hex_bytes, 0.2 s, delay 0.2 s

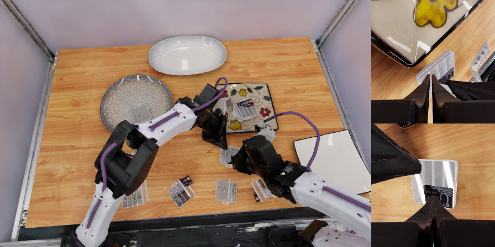R 165 765 208, -25 78 58, 90 40 -16, 0. L 140 773 260, 66 74 -12, 69 -67 -27, 0. Camera 795, 0 91 40, 100 0 0

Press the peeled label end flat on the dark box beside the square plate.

7D27C982E7FC7F17F6FFF802800800800800800FFF
